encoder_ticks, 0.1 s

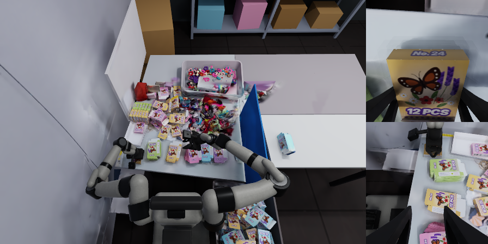R joints -72 73 -71 -128 51 16 -44, 347 -28 301, 0 76 -65, 100 1 1, 37. L joints -16 61 -22 -103 -76 -72 -44, 373 304 21, 2 -1 -100, 5 100 -1, 64. Camera -86 -30 1300, 50 1 -86, 1 -100 -1
1224,2874,1239,595,2624,2227,1542,37,1862,2746,1799,871,1182,1227,1546,64

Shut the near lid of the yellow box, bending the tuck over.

1224,2874,1239,595,2624,2227,1542,36,1862,2749,1798,874,1186,1234,1543,53
